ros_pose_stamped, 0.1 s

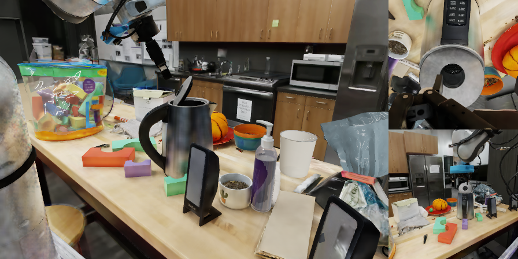R 460 69 282, 29 -30 -91, 71 70 0, 88. Camera -92 -405 375, 78 54 -33, 57 -82 -1
pose: {position: {x: 0.4601, y: 0.0687, z: 0.2819}, orientation: {x: 0.375, y: 0.901, z: -0.085, w: 0.198}}
gripper: {position: 0.0880}

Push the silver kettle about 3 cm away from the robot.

pose: {position: {x: 0.4345, y: 0.0679, z: 0.2566}, orientation: {x: 0.376, y: 0.901, z: -0.085, w: 0.200}}
